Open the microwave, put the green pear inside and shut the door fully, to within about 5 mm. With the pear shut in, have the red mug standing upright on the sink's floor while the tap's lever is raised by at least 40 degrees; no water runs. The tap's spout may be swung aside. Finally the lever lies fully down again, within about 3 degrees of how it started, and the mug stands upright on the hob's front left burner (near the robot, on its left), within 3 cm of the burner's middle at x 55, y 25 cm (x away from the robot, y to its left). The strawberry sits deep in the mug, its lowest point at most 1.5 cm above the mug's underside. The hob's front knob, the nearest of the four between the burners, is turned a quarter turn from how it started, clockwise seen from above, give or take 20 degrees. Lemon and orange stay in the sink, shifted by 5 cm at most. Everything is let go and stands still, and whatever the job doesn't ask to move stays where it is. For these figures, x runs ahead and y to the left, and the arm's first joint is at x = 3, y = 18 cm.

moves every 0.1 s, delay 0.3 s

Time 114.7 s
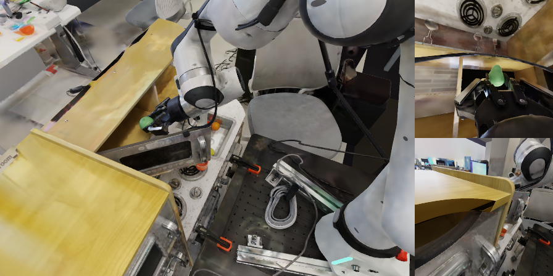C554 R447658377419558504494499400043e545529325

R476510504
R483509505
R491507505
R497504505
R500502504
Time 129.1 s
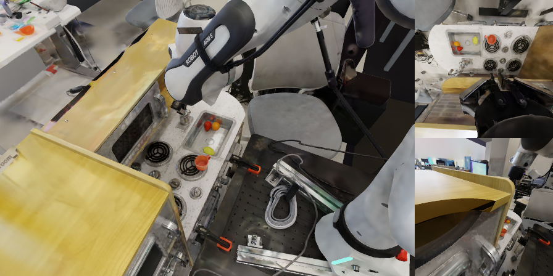C554 R479651387483598511462504407022e556518315

R522518527499496497508
R525519530499496497507
R521516524499497497500
R521517525499496497508
R521519526499495497508
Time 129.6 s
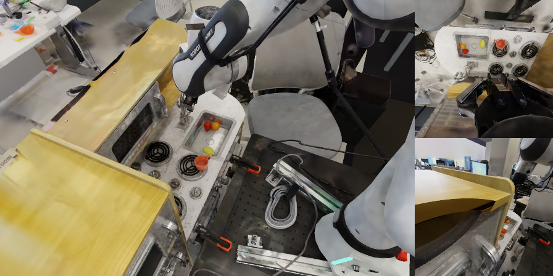C554 R487657397485598511466505406034e554521321

R523521529500495497507
R520518523499496497500
R518521524500495497506
R517524525500493497506
R517527529501491497505
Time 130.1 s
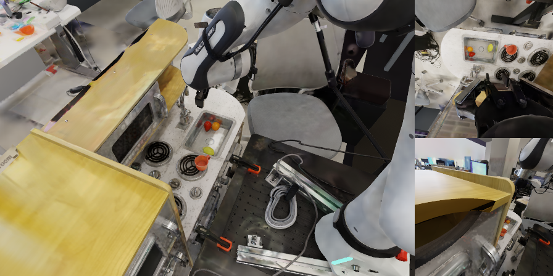C554 R496664408488599511471507405042e553526328

R514523524501493498500
R511527524502491498500
R508530523503489498500
R507535525503487498500
R506529520503490499500
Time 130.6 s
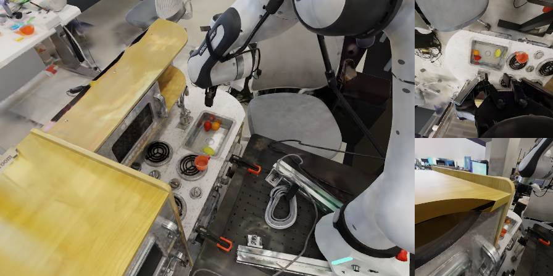C554 R503673418491599511479509403048e550532336

R504532520503488498506
R502535520504486498506
R500537521505484498505
R498542521506482498500
R497545521507481497500
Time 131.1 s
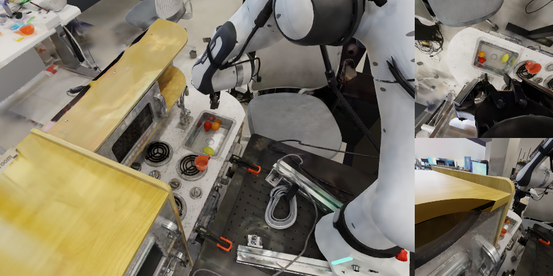C554 R506684426492599514493513401052e548542344

R496541518506482497500
R495539517506482497500
R494535517506483498500
R494530516505484498500
R495525514505486499500
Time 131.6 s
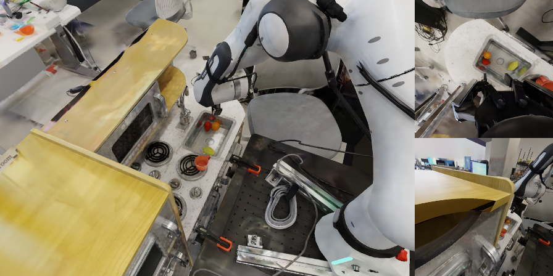C554 R506698432492598518512519403054e546553350

R496517511504490499500
R497513509503491499500
R497510508502492499500
R497508507502493499500
R497507507502493500500
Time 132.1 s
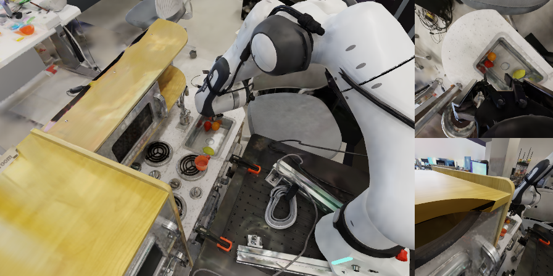C554 R505711437491597523529524407054e545566356

R498507506502494500500
R498508505502494500500
R498508505502494499500
R498505504502495499500
R498502503502496499500
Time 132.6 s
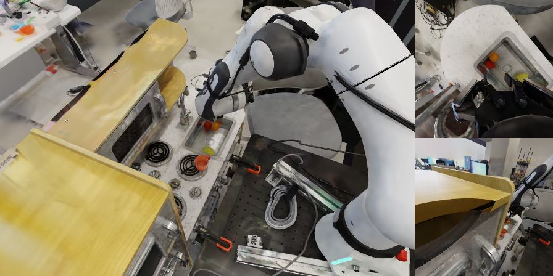C554 R504715439490597524535526410054e545570357

R498499502502497500500
R499498501501497500500
R499497501
R499497500
R500497500
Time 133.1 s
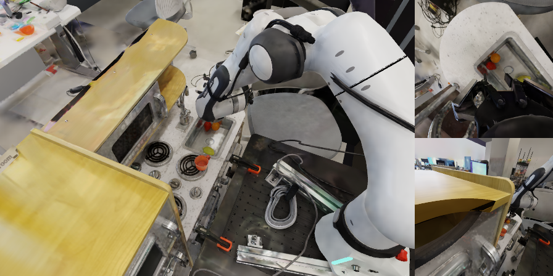C554 R504717440489596525537527411054e546573358

R500498500
R500498499
R500498499
R500498499
R501498499
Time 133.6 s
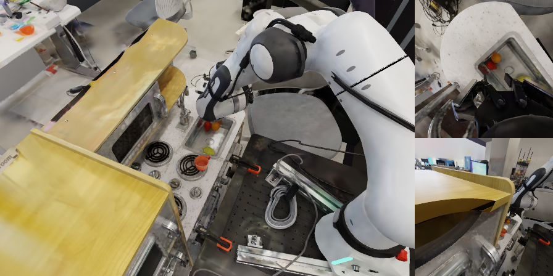C554 R504717440489596525539527412054e546573358

R501498499
R501498499
R501498499
R501498499
R501498499
R501499498
R501499498
R501500498
R501500498
R501500498
R501500498
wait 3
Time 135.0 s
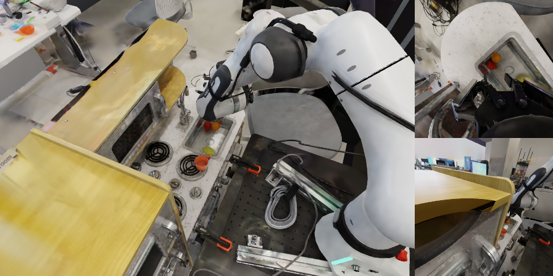C554 R504717440489596525539527412054e546572358

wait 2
R498512501501505502500
R496525502502509505500
R494539504503514508505
R492551506504517510505
R491554511504515508500
R490552516504512507500
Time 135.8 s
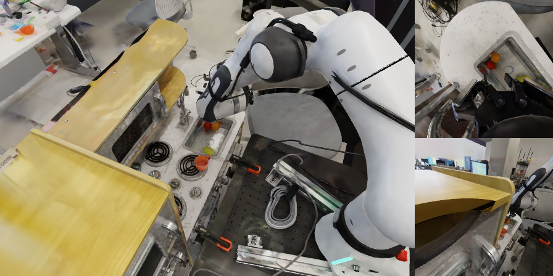C554 R504717439488596525538528412054e546573358

R489545520503508505500
R488538521503506504500
R489531520503505503500
R490527517502504503500
R492525515501504502500
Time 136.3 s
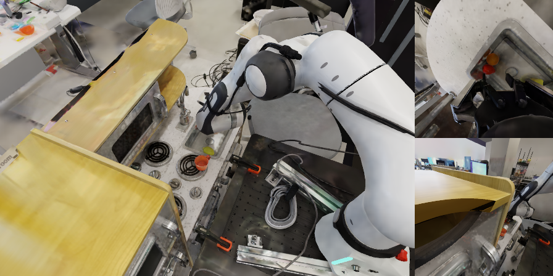C554 R503733439485595528525531408059e546587360

R493524513501504502500
R494523512501504501500
R495523511501503501500
R496519510500503501500
R496515508500503501500
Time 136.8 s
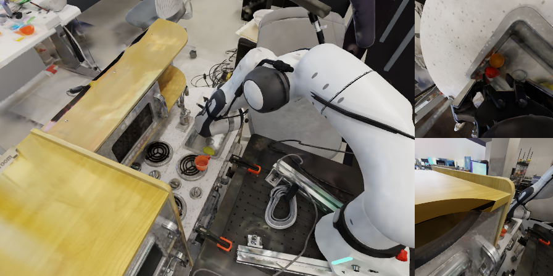C554 R501739442484594530523533409059e546596359

R497514502500503501500
R498513497500503501500
R499513491500503500500
R499512486
R500510481498502500500
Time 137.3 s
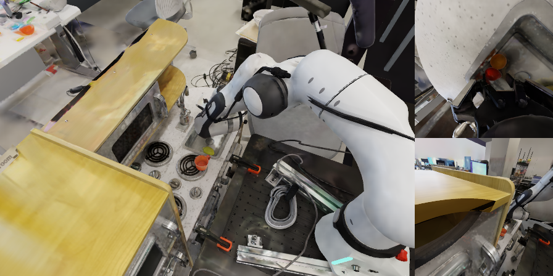C554 R500742443484594530523533408059e546600359

R500508478496501499500
R502505477493500498500
R503502477491500497500
R504500476489499496500
R504499476488498496500
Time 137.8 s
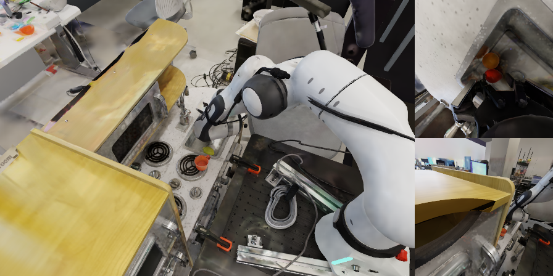C554 R500745438484595527523530407059e545600359

R504499478489498497500
R504499480490498497500
R503500485493499498500
R503501490496500499500
R504490493
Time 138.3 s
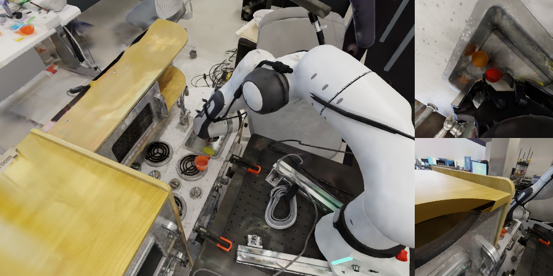C554 R501745431487598516526519405059e545596359

R505479494
R505466495498502500500
R505457496497503500500
R503456497495509499500
R502458496492515498500
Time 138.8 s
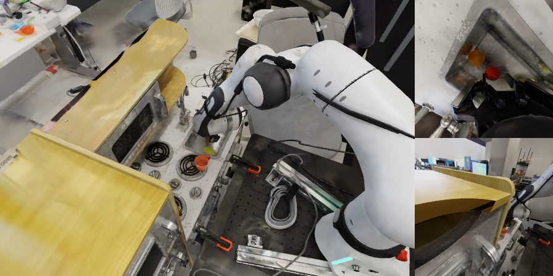C554 R502743429488599512527515405059e545593359

R502466497491517497500
R500473498492518497500
R500485497495513497500
R501494496497509498500
R502501496498506498500
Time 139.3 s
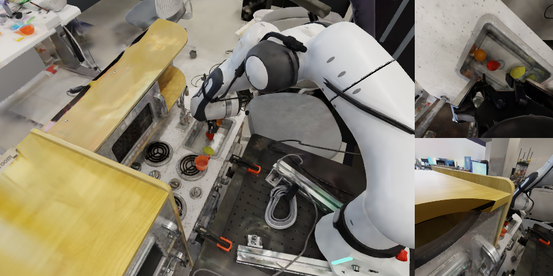C554 R501728430488599508518510402059e545580359

R503503497499505498500
R502502498499504498500
R501502499499504498500
R499501499500503499500
R498501500
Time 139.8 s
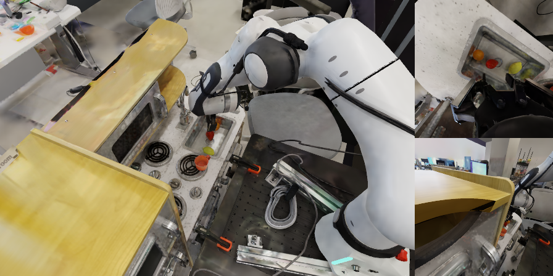C554 R501724430490599505510506401059e543576357

hold
hold
R501501502
R501501502
hold
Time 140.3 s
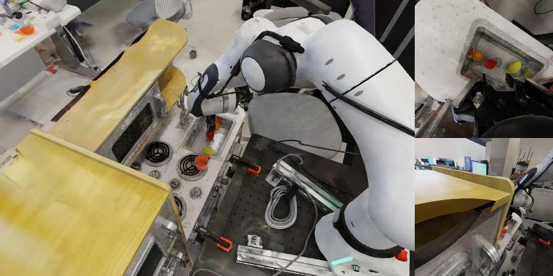C554 R501724429491600504507505400059e542576356

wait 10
R498501500
R498501500
R498501500
hold
hold
hold
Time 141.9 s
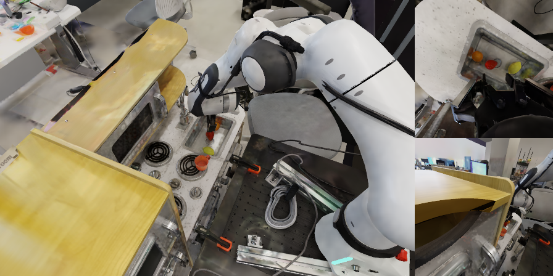C554 R502724429491600504506505400059e542576356

hold
R501501501500504500500
R502501501499509500500
R503502501499517499500
R504502502498523498500
R504502502498526497500
R503502500498527497500
R502502499498527497500
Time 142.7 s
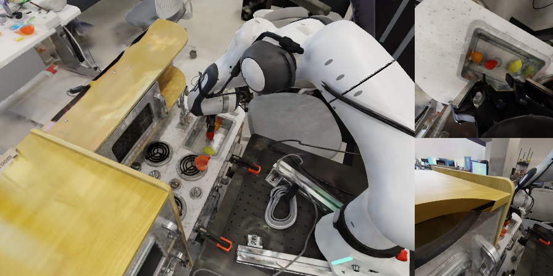C554 R502725429490599504497504400059e541577356

R502502499497528497500
R502501500497528497500
R502501501497528497500
R501500501497528497500
R501500501497528497500
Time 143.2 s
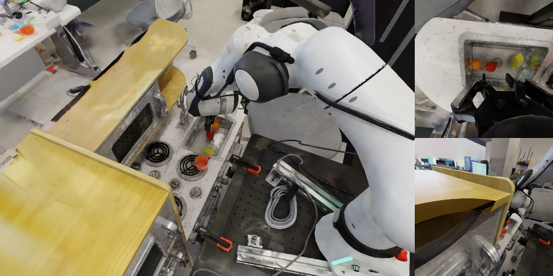C554 R503726430492600505466502406059e538579353

R500500501497528497500
R500500501497528497500
R500500502497528497500
R500500502498529497500
R500500502498529497500
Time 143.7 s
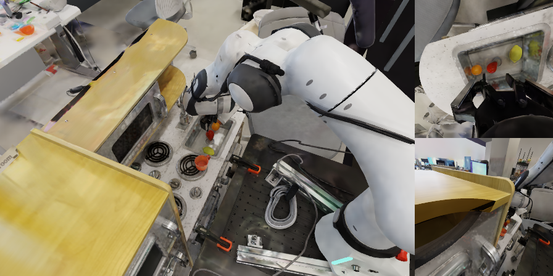C554 R503727431495600504439500421059e534581351

R500500502498529497500
R499499502497528497500
R499499502497528497500
R500499502497525497500
R500499502498523497500
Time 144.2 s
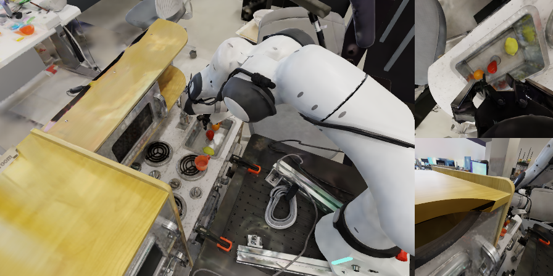C554 R503728431497600502414498448059e531584348

R500498501499516497500
R501498501499510497500
R501497500499506497500
R501497500499505498500
R501496500499504498500
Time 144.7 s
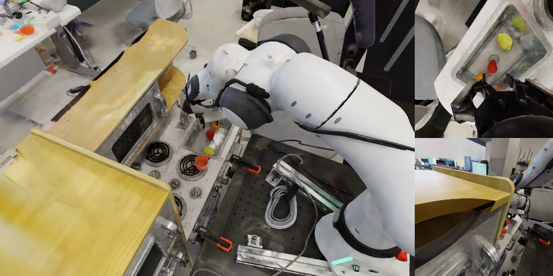C554 R503728432498600500404498471059e529587347

R501496500499503498500
R501496499500502498500
R500498499
hold
R502501499
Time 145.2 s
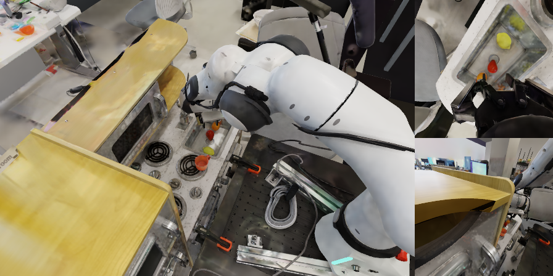C554 R503728432499600500403499475059e529587346

R503501499
R502500500
hold
hold
hold
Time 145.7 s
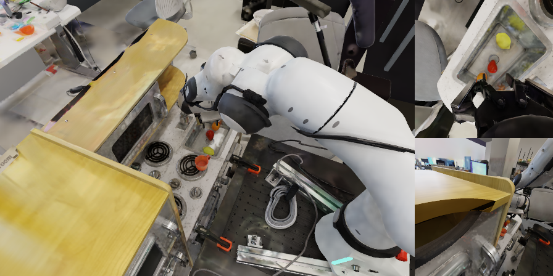C554 R503728432500600500403500476059e528588345

R500510500
R499522501
R499530502
R498535503
R497532505
R496528506
R495523507
R494519507
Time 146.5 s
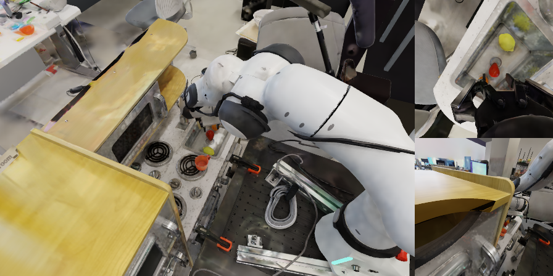C554 R504734431502600499403501475059e528593345

R494517507
R494516507
R495515506e512516509
R496514505e513515509
R496510506
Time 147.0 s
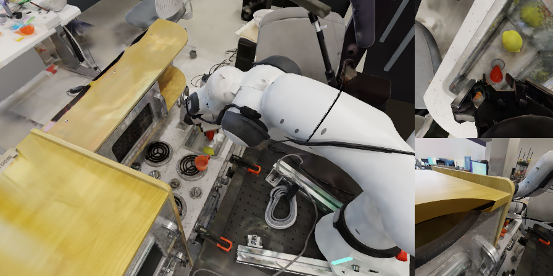C554 R504742431502600500403502475059e530600346

R497506507
R497503508
R497502506
R497502506501500500460
R498503505501500500460
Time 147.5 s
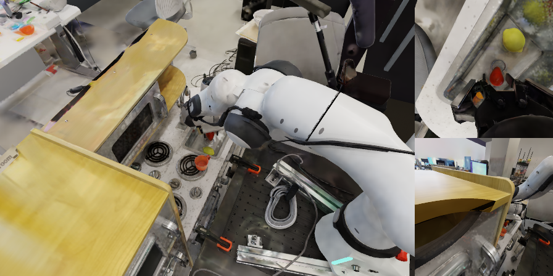C554 R503745431501600499403500476059e531603347

R499503505501500501460
R500502504501500501460
R500502503501500500463
R501502500500500500464
R500502499500500500464
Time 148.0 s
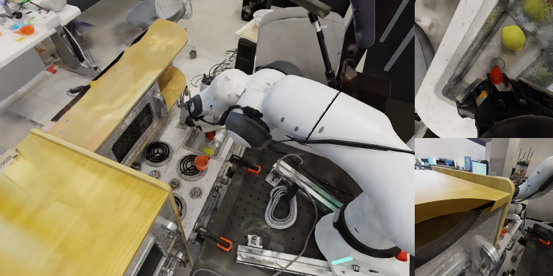C554 R503745432500600499403500476037e532604348

R500502499500500500464
R500502499
R500502499
R500502499
R500502499
R502490498
R503478497
R505464495
R507451492
R510435486
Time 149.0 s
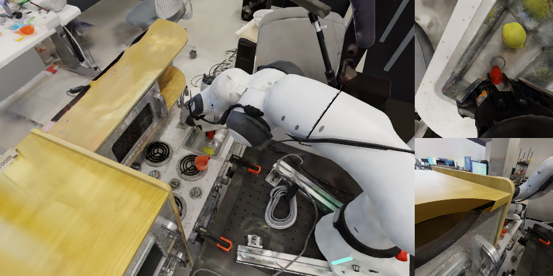C554 R502745433500600500403500476036e533603348

R514425480
R518420475497498499490
R521420470497498499490
R519438471497499499490
R516458472497499499490
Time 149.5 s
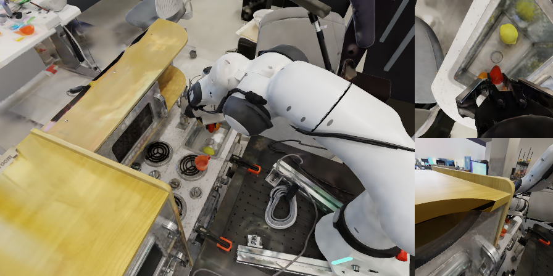C554 R503732435499600502403500477036e531592348

R513475476497499499490
R512485480
R510488484
R508487487
R507488489
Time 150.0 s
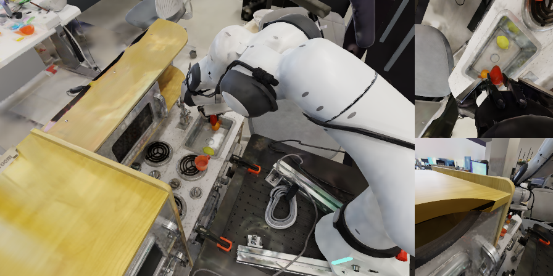C554 R506717431500600501403500477036e529575345

R507491490
R508497491
R507502493
R504504496
R501504499
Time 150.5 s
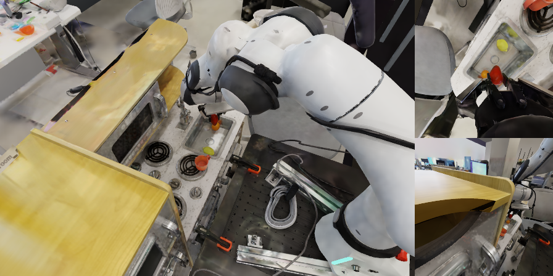C554 R507713429500600501403500475036e529572343

R498503501
R497502502
R497502502
R498502503
R498502503
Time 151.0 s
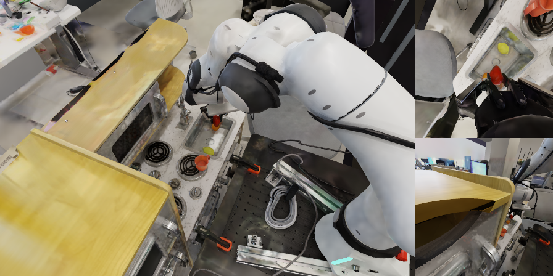C554 R509713427500600500403500476036e529570343

R498502503
R498502503
R499502502
R500503502
R500503502
R501503502
R501502501
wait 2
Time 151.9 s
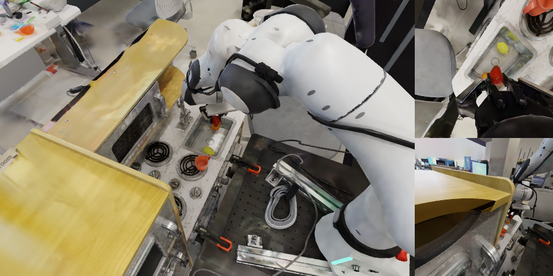C554 R508714428500600500403500475036e528571343

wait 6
R498494494501495502490
R496489489501489503490
R494482481502481505490
R493474474503476507490
R494469468504473508490
R495466464504472508490
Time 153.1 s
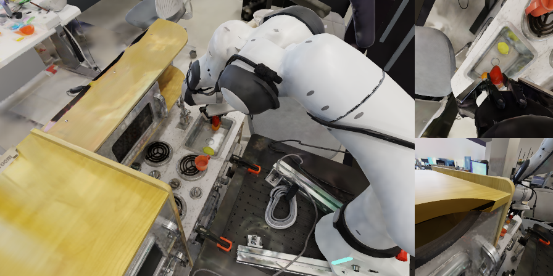C554 R508714428500600500404500473036e528571343

R497468462504471508490
R498470461504471508490
R499474461504471508490
R499477462504471507490
R499480463504470507490e526467501
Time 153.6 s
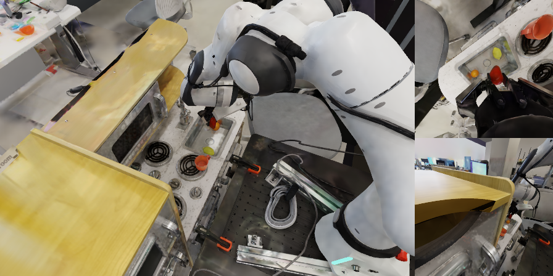C554 R503708419490600502419493442036e533560343

R499481464505470507490
R499483465506470507490
R499485465506470506490
R499486466506470506490
R500487467506470506490
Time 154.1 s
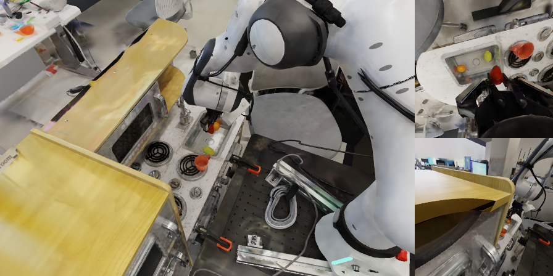C554 R500704409481598500441488420036e540551345

R500488468506470506490
R500488468507470506490
R500489468507471506490
R500489468507471506490
R500490467507470506490
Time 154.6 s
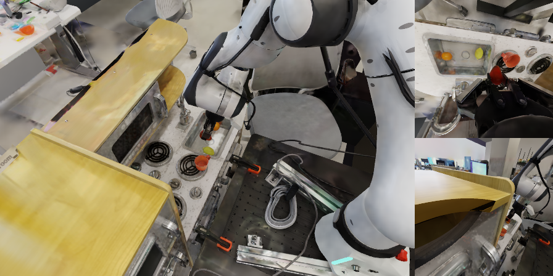C554 R497702399472596495474488404036e549548349

R501490469507471506490
R503491476506478504490
R504491479506480503490e508489497
R504492482506482502490e505490495
R503493481505483502490
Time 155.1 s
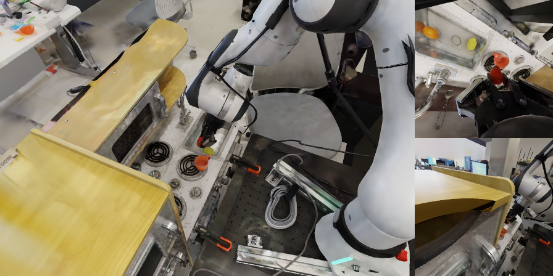C554 R493701388464593488510491401036e557547352

R502492481504485502490
R503492484504488501490
R504492485503488501490
R504492484503488501490
R504492483503487502490
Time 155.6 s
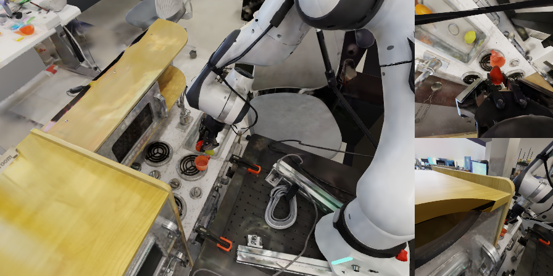C554 R492701384463592486526496404036e558546353

R505492485503489501490
R506493488502491500490
R507493491502493500490
R506493492502494499490
R506493493502494499490
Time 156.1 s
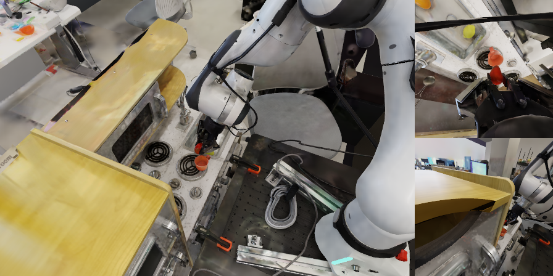C554 R491700381462591484535498407036e559546353

R506493492502494499490
R506493493502495499490
R505494495501497499490
R503496498
R501498500
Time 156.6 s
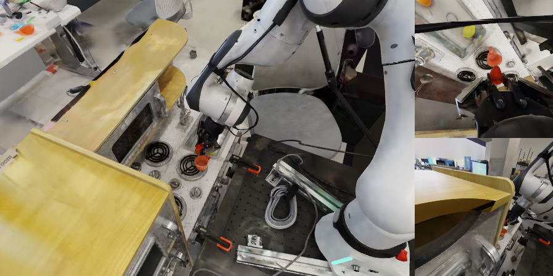C554 R492700379462591483539499408036e560545353

hold
R499502501
R499502501
R499502501
R499502501
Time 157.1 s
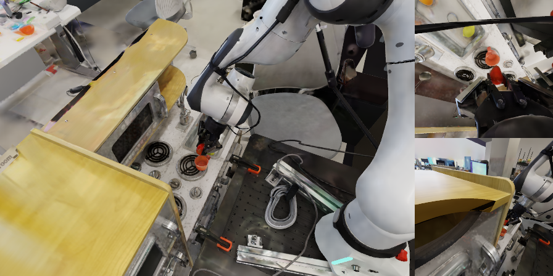C554 R493698378463592483541500409036e560543352

R499502501
R499502501
R499502501
R499502501
R499502501
R499502501
R499502501
R499502501
R498502501
R498502501
R498502501
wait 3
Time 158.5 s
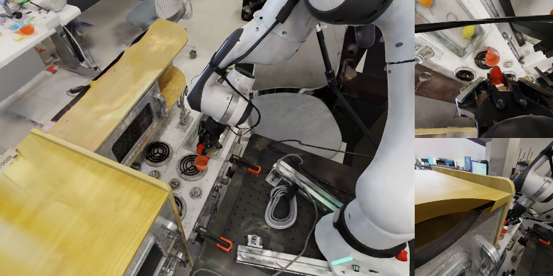C554 R493698378463592483541499409036e560543352

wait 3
R499511499
R498523499
R498530499
R498534501
R499531503
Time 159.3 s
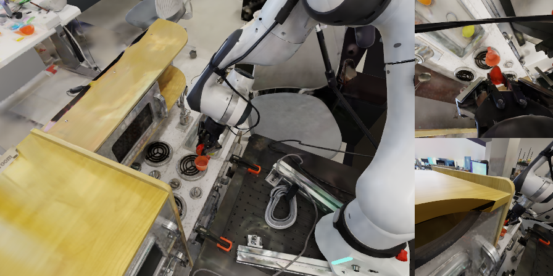C554 R493700378463591483541499409036e560545353

R499527505503499501490
R499521505503499501490
R499517505503499501490
R499513505503499501490
R499511505503499501490
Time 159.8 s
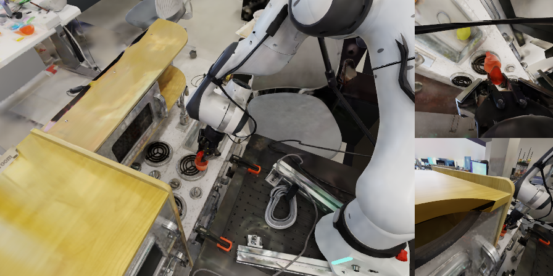C554 R492710377464591481540497408036e558553357

R499507505503499501490
R499505504503499501490
R500502504503499501490
R500501503503499501490
R500500503503499501524
